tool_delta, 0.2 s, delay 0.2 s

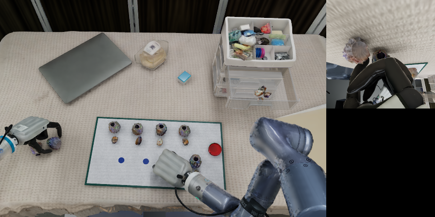R 36 860 248, 0 100 0, -88 0 47, 31, tips -16 96 114, -31 126 135, -30 80 81, -46 82 72, -61 84 62. L -346 853 344, 64 72 -26, 38 -1 93, 49, tips 24 93 118, 42 136 132, 35 83 75, 52 79 71, 66 78 58. Camera 871, 1 87 49, 100 -1 0

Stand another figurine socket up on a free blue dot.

R500499458500500500506t500500499i500499500r500500500 L501500500500500500451t498504495i500493499m500500500
